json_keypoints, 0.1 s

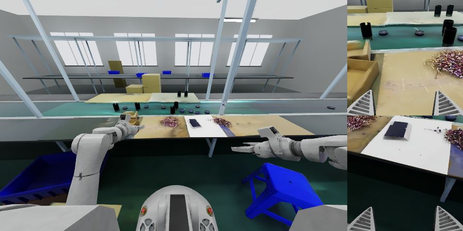R 295 -374 118, 67 26 -69, 36 -93 0, 86. L 467 293 146, 88 -4 -47, -4 -100 0, 86. Base. Camera -121 26 573, 87 0 -50, 0 -100 0
{"right": {"points": [214.5, -404.8, 201.4, 276.2, -324.2, 118.1, 314.6, -423.4, 118.5]}, "left": {"points": [361.1, 297.0, 201.9, 464.9, 239.5, 145.8, 469.6, 345.6, 146.3]}, "base": [0.0, 0.0, 0.000]}

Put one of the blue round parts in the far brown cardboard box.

{"right": {"points": [214.4, -404.5, 201.2, 275.9, -323.4, 117.9, 314.8, -424.2, 118.4]}, "left": {"points": [361.1, 296.9, 201.8, 464.9, 238.5, 145.6, 469.5, 346.7, 146.3]}, "base": [10.0, 0.5, 0.000]}
